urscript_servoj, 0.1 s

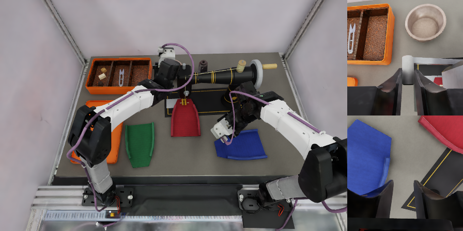R joints 18 83 61 -57 -23 -110, 271 -174 107, 1 44 -90, 76 58 30, 33. L joints -35 107 84 -11 -37 -14, 470 97 180, 88 11 -45, 6 -99 -13, 17. Camera -100 10 858, 49 4 -87, 2 -100 -4
servoj([0.3224, 1.4572, 1.0703, -0.9940, -0.4094, -1.9178]) # right
rq_move(164) # right
servoj([-0.6110, 1.8625, 1.4585, -0.1860, -0.6433, -0.2424]) # left
rq_move(208) # left

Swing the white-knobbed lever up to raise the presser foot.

servoj([0.3249, 1.4340, 1.0586, -0.9884, -0.4597, -1.9736]) # right
rq_move(168) # right
servoj([-0.6115, 1.8286, 1.4419, -0.1573, -0.6097, -0.2876]) # left
rq_move(250) # left
